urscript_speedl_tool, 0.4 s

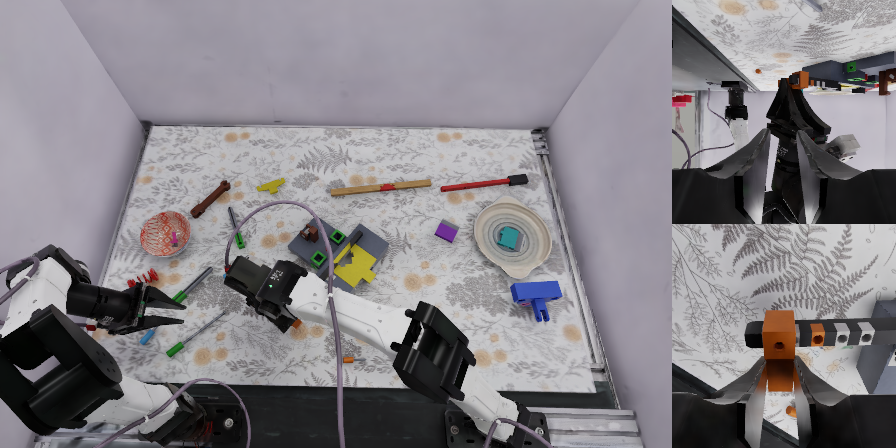R -104 847 213, -17 97 17, 63 -2 77, 20. L -318 778 200, 64 77 -1, 1 0 100, 23. Camera 909, 0 89 46, 100 0 0

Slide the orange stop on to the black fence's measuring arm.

speedl(in_tool([0.000, 0.033, 0.001, 0.01, 0.00, 0.00]), a=5) # right
rq_move(255) # right
speedl(in_tool([0.000, 0.000, 0.000, 0.00, 0.00, 0.00]), a=5) # left
rq_move(193) # left
